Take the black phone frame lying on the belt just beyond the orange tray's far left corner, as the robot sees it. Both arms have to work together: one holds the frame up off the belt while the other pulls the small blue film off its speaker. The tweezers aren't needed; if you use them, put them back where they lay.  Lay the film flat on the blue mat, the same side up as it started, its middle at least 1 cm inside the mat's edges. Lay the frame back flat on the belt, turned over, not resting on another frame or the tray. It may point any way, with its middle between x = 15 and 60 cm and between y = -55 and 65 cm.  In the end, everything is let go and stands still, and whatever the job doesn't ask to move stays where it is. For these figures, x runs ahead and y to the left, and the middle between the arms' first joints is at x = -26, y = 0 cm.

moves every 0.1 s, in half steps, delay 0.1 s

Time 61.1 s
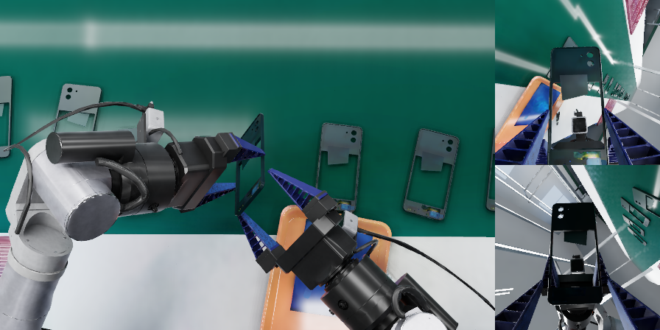C573 R500716310434499575449574456088e575712198 L499720319569565532550425544075e422706249

R491500509
R496500506
hold
Re510498505
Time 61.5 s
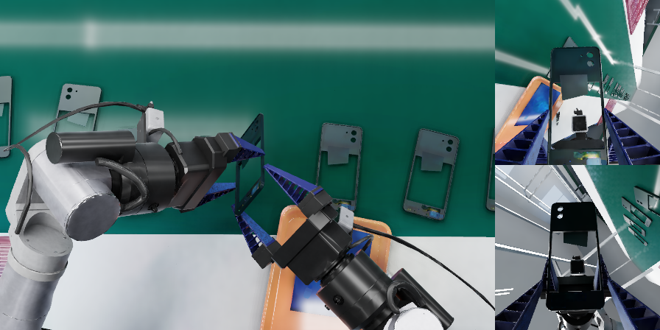C573 R499716311434499575449574456088e575712200 L499720319569565532550425544075e422706249

Re510498505
hold
hold
hold
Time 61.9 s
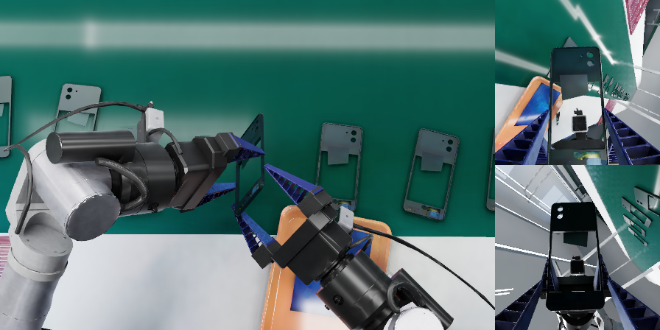C573 R499716311434499575449574456088e576712200 L499720319569565532550425544075e422706249

R500500500500500500460
R500500500500500500460
R500500500500500500460
R500500500500500500460
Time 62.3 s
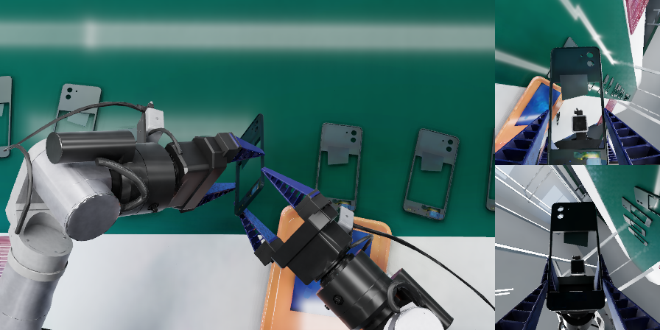C573 R499716311434499575449574456074e576712200 L499721319569565532551426544075e422706249

R500500500500500500460
R500500500500500500460
hold
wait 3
L494494499496498496516
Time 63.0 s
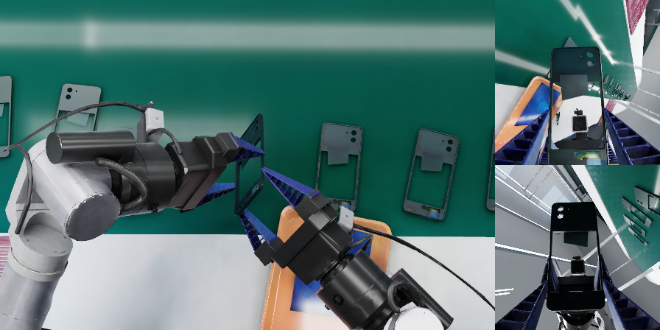C573 R499716311434499575449574456074e576712200 L499721319569565532551426544075e422706249

R500498500 L490490499491498491516
R500502498509498493490 L484484495479496482514
R498502496521496488490 L481488490472494478500
R502506496525496486490 L479488488470494473500
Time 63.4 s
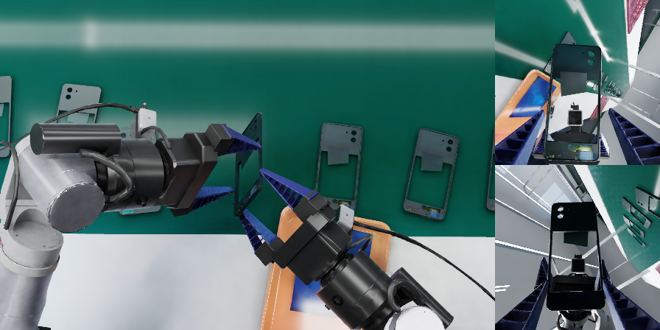C573 R498716311433497574453579460074e575712200 L497718318574562527543426552089e421706249

R504510498525498486490 L481492482470494473500
R504510498527496486490 L484492479468494473500
R502510498525496486490e499504514 L486492475468494473500
R504510500525496484490e510502519 L488494475470494473500
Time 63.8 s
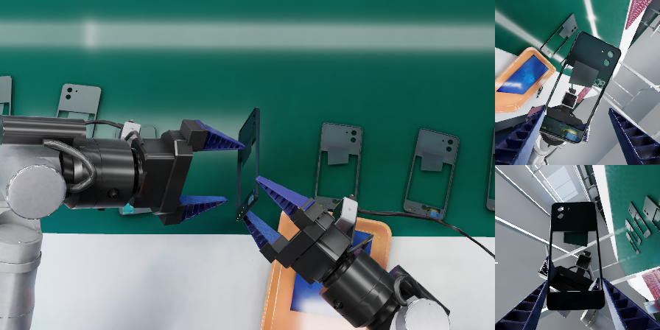C573 R499717310430490570463590476074e568714200 L494715315583552519527432568089e421707247

R500510498528494482490 L492496471470494473500
R504508500527494484490 L495500469468496471500
R504506502527494486490 L497502468468496471500
R504508502527496484490 L499506470468494473500e495512463
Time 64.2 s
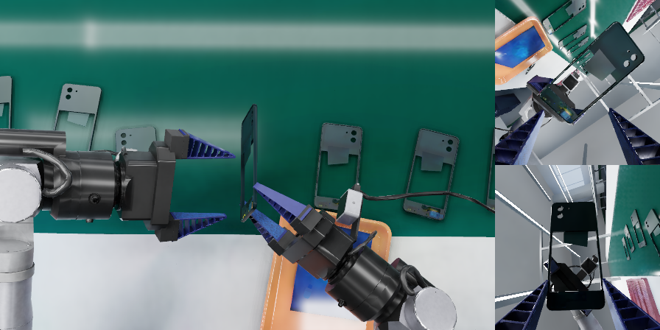C573 R499720309425485565475597493074e569715204 L493715310592538513512444582089e421709241

R504506502527496486490e518500528 L503506470470494473500e493512463
R504504502517496491490e526496522 L502508480481496484500
R500506502513496491490 L506506482485498487500
R498502500515496491490 L508502483483498485500
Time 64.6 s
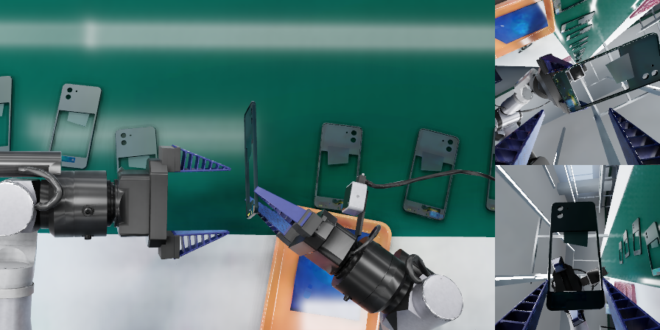C573 R499721309422482559485598510074e571715209 L493716305596525511501459591089e422712235

R502502502515498493490 L505506484483498485500
R502502502512498495490 L503504488487498487500
R502502502508498495490e519496516 L505504490489498489500e491500485
R504500504510498495490e523494516 L507504491489498489500e489500487
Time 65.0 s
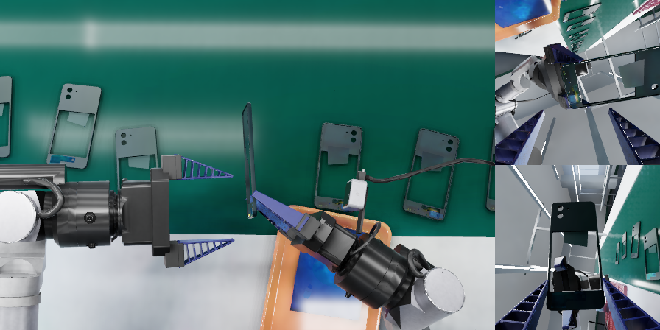C573 R500722310420481557489598518074e571715211 L494717303598518510496467594089e423713233

R500504500511498493490 L509508491487498489500
R498502500508498495490 L509506491489498489500
R500502500504498496490 L506502495493500493500
hold
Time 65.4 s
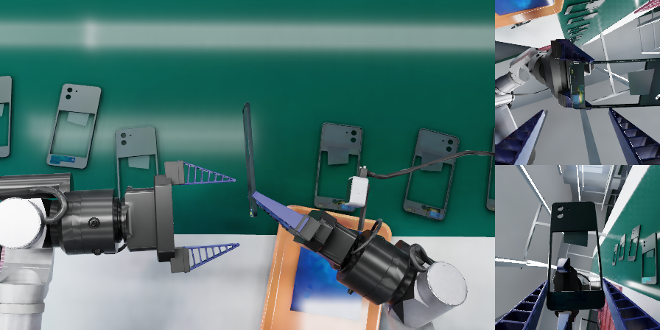C573 R500722310419480555492597524074e574715213 L496718302599513511493474596089e423714231

hold
L500498498
L500498498
hold
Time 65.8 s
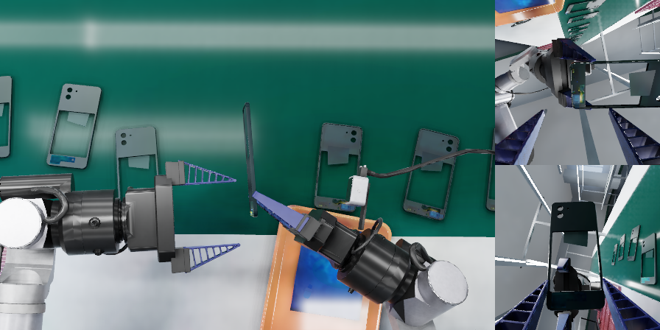C573 R500722310419480555493597524074e574714213 L496718302599513511493475597089e423714231

hold
hold
hold
L504498500500500500460
L510498501500500500460
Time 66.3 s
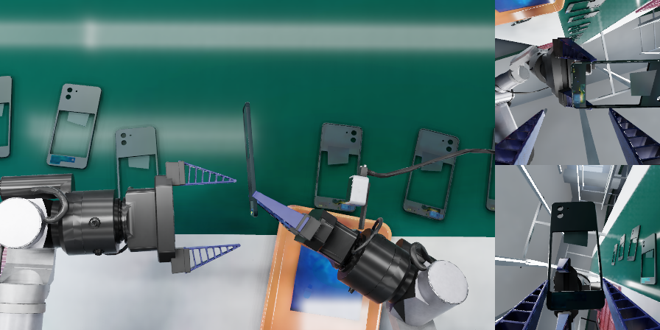C573 R500722310418480554493597524074e574714213 L496718301599512510493475597083e423714231

L510498501500500500460
L510500501500500500460
L512502503500500502470e488496501
L510504503500498502485e484494501
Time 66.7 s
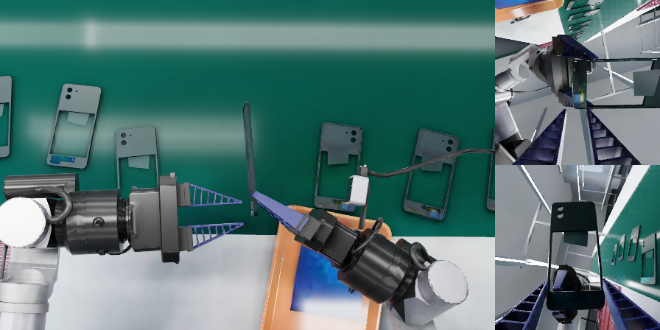C573 R500722310418480554493597524074e574714213 L498717301599512510493475597024e424714231

L508500501
L510500501
L510500501
L510502501
